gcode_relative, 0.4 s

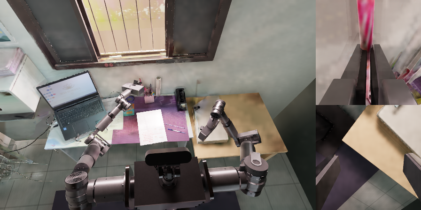R 342 -311 146, 0 0 -100, 66 -75 0, 52. L 828 123 202, 79 -48 -38, -47 -87 13, 2. Camera -159 38 1314, 56 -3 -83, -8 -100 -2

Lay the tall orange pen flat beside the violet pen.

T1 G91 G1 X0.0 Y0.0 Z0.0 A0.0 B0.0 C0.0 S51.0
T2 G91 G1 X0.5 Y-0.7 Z5.3 A0.2 B-0.7 C-0.1 S0.0
